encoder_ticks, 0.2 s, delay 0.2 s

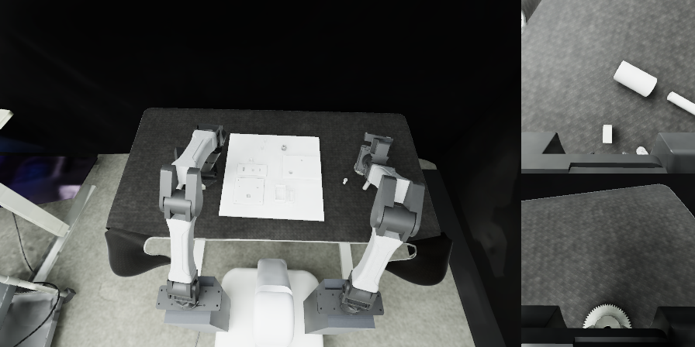R joints -13 117 72 4 1 0, 494 -368 24, 72 -18 -67, -24 -97 1, 30. L joints -7 128 107 -81 -26 -116, 402 235 52, -13 45 -88, 96 27 0, 35. Camera -122 18 969, 52 2 -85, 3 -100 -1
1895,3383,2863,2092,2054,2050,30,1964,3502,3264,1127,1757,728,35

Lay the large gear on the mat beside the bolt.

1888,3368,2842,2089,2048,2047,19,1964,3502,3264,1127,1757,728,34
